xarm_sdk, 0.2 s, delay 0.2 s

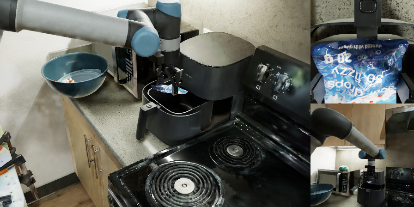R 673 -114 208, 1 0 -100, -8 100 0, 70. Camera 123 -902 787, 44 70 -56, 85 -53 0
arm.set_servo_cartesian([673.0, -113.7, 208.5, 179.8, 0.8, -175.7])
arm.set_gripper_position(700)

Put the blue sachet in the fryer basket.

arm.set_servo_cartesian([716.6, -117.0, 127.2, 179.9, 1.5, -175.8])
arm.set_gripper_position(315)
